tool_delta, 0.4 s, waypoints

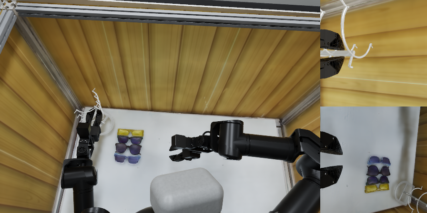R 65 1058 296, -53 85 9, 2 -9 100, 22. L -290 1044 503, 4 25 97, 100 7 -6, 11. Camera 1270, 1 89 45, 100 -1 0

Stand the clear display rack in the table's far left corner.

R500500500500500500501 L460499510502499499516
